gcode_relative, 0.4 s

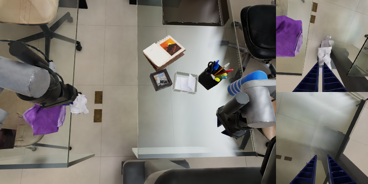R 182 -193 88, -15 -18 -97, -90 -38 21, 25. L 278 400 161, 3 -13 -99, 26 -96 13, 9. Camera 141 198 841, 25 -7 -97, -2 -100 6

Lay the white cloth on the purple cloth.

T1 G91 G1 X0.0 Y0.0 Z0.0 A0.0 B0.0 C0.0 S26.1
T2 G91 G1 X5.4 Y44.4 Z-1.4 A1.3 B0.0 C-0.3 S0.0
